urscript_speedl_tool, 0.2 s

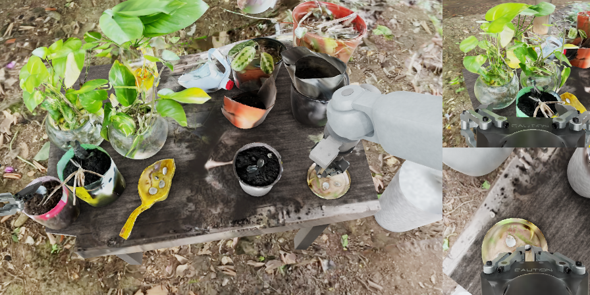R 235 861 363, 0 100 0, -70 0 72, 12. L -421 636 277, 30 60 74, 93 0 -38, 101. Camera 882, -3 89 46, 100 3 0

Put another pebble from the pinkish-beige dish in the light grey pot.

speedl(in_tool([0.000, 0.003, 0.002, 0.00, 0.00, -0.02]), a=5) # right
rq_move(255) # right
speedl(in_tool([0.000, 0.000, 0.000, 0.00, 0.00, 0.00]), a=5) # left
rq_move(0) # left
